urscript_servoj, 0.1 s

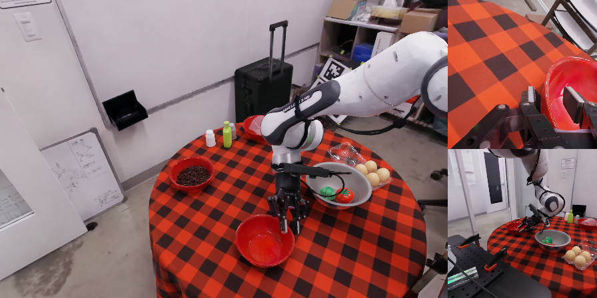R joints -14 68 8 -76 25 93 0, 520 80 55, -59 62 -52, 49 79 38, 32. Camera 292 495 709, 60 -51 -62, -68 -74 -5
servoj([-0.2431, 1.1858, 0.1428, -1.3203, 0.4313, 1.6292, 0.0086])
rq_move(155)

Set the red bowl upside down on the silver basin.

servoj([-0.2407, 1.1690, 0.1416, -1.3493, 0.4311, 1.6512, -0.0021])
